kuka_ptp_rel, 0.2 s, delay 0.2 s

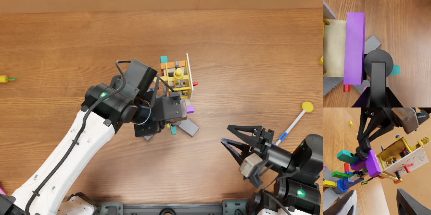R joints -20 28 19 -18 -79 -80, 182 -138 245, 50 86 -8, 52 -22 83, 44. L joints -32 82 76 -63 23 47, 233 26 223, 7 -50 -86, -99 -11 -2, 14. Camera 21 36 913, 34 -1 -94, -2 -100 0

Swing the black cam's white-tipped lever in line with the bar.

R: GRIP(44.4)
L: PTP_REL {A1 -0.01, A2 -0.11, A3 -0.13, A4 0.25, A5 0.31, A6 0.02}
L: GRIP(0.0)
